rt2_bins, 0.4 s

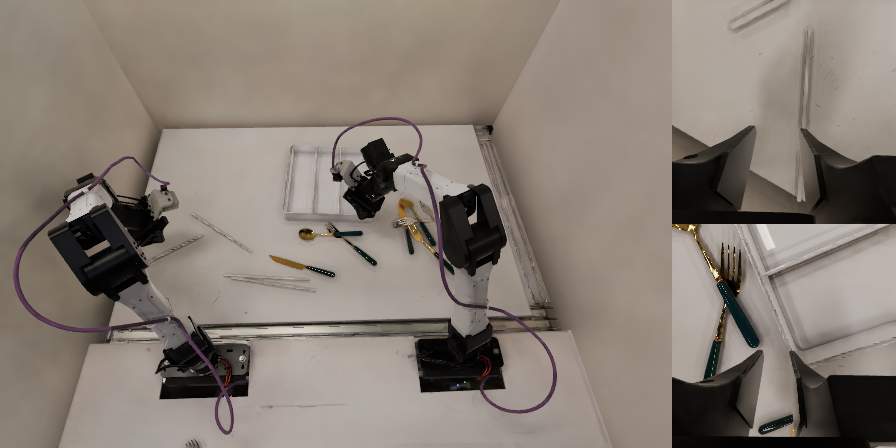R 385 -89 74, 18 45 -88, 91 -42 -3, 25. L 332 470 76, 34 -41 -85, -85 -52 -9, 40. Camera -186 10 954, 52 -2 -86, -3 -100 1

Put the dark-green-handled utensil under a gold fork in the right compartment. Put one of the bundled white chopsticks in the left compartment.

0 119 132 122 129 128 156 173 126 128 126 129 130 127 128
